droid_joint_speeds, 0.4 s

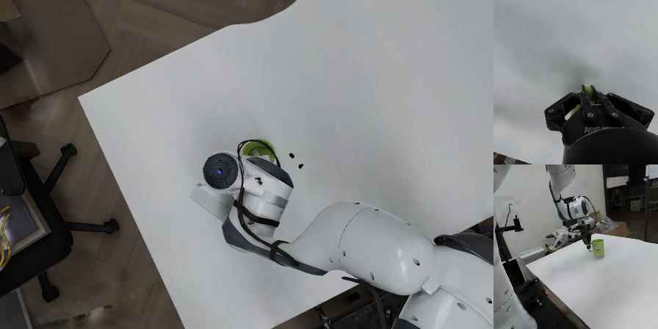R joints 14 44 11 -97 -18 135 100, 600 247 67, -4 -11 -99, 90 43 -8, 18. Camera 526 274 1249, 9 -4 -100, -48 -88 0

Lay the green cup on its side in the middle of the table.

[-0.15, 0.00, 0.02, 0.15, 0.05, -0.50, -0.50, 1.00]
